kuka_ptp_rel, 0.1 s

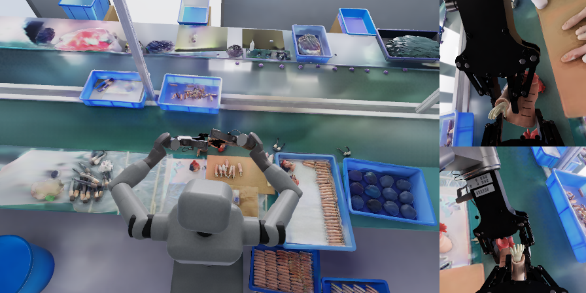R joints 53 31 -58 -81 14 22 41, 551 13 134, 37 71 -60, 92 -19 34, 17. L joints -53 38 65 -79 -4 -1 -38, 559 34 99, 39 -71 -58, -79 6 -61, 48. Camera -167 -36 1328, 49 0 -87, 5 -100 2

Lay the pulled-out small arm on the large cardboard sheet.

R: PTP_REL {A1 0.30, A2 0.08, A3 0.08, A4 0.25, A5 0.09, A6 -0.11, A7 0.33}
R: GRIP(0.0)
L: GRIP(5.3)
